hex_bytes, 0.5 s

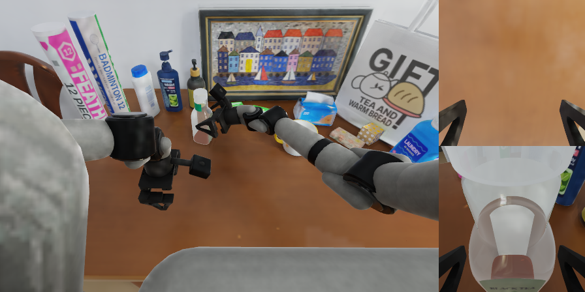R -50 466 576, -86 38 33, 36 0 93, 89. L -128 451 286, -1 100 -1, 0 -1 -100, 89. Base. Camera 566, 0 72 69, 100 0 0

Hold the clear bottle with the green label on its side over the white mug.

8337FC87180080080074F800800800800800800022800800800
